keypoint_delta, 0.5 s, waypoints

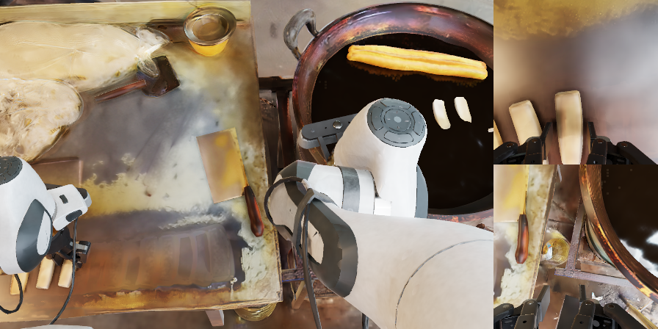R 157 775 339, -4 99 17, 97 0 25, 38. L -387 955 268, -2 99 -12, 99 0 -14, 44. Camera 970, 0 88 47, 100 0 0

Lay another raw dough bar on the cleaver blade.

R500501501503500501495500499 L500503500495500500504499497
